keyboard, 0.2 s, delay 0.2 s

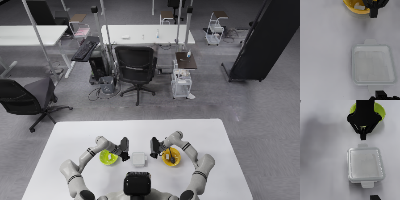R 17 1133 423, -47 88 -3, -5 0 100, 0. L -157 1164 415, 42 91 2, 6 0 -100, 0. Camera 1248, 1 76 65, 100 -1 0

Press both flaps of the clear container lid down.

R> a12 f17 w1 l1 L> d2 f7 w1
